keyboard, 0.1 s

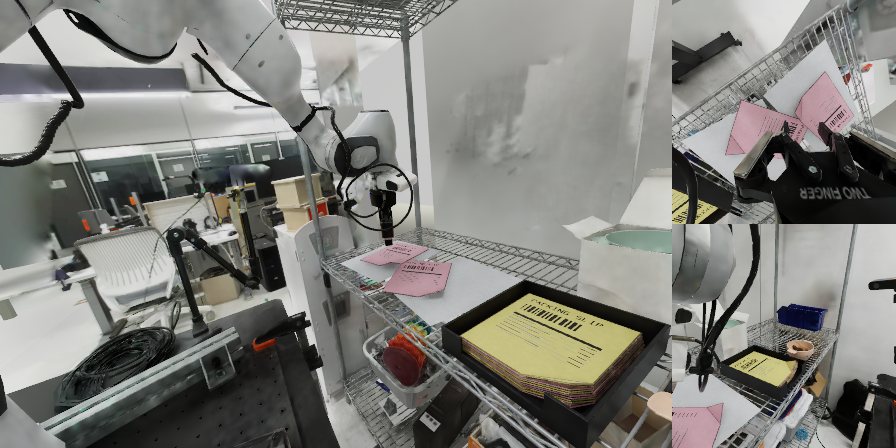R 120 224 670, 4 96 27, 13 -28 95, 56. Camera 342, -4 23 97, 99 16 0

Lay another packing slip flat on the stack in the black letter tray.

> f9 w5
